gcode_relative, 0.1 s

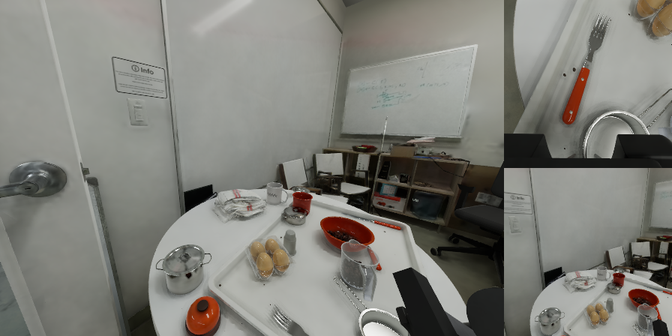R 324 243 44, 60 0 -80, 37 -89 28, 20. Camera 411 535 400, 62 -74 -25, -76 -64 2

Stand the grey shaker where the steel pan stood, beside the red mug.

G91 G1 X11.1 Y-6.3 Z9.6 A1.4 B-0.6 C-0.5 S30.3
